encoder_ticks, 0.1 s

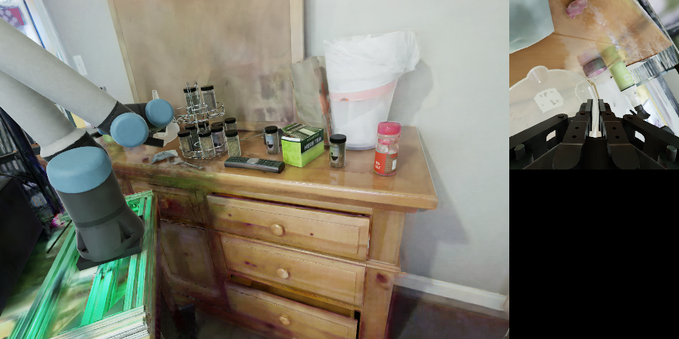R joints -165 -107 159 -134 -20 110, 104 407 114, -29 90 -33, -88 -12 45, 7. Camera 224 -609 355, 24 86 -44, 94 -32 -12
171,835,3855,526,1823,3297,7

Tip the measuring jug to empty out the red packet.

137,828,3863,650,1858,3160,0
